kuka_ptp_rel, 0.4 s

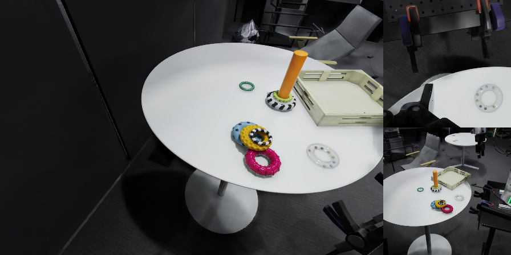R joints -6 -39 -10 -148 2 96 -3, 275 -53 350, -20 18 -96, 18 97 14, 88. Camera 282 521 439, 62 -30 -72, -42 -91 1

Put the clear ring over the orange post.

PTP_REL {A1 5.93, A2 9.22, A3 4.90, A4 0.75, A5 -3.25, A6 5.31, A7 -4.67}
